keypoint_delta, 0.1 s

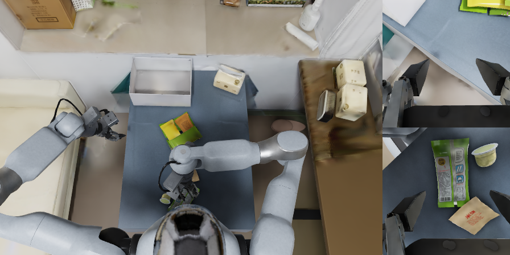R -11 1207 184, -1 98 -21, -82 11 57, 92. L -289 1176 447, 41 86 29, 58 -1 -81, 70. Camera 1307, 2 93 36, 100 -2 0

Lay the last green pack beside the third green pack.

R493500491508501513511502500 L500499500502499498497499505
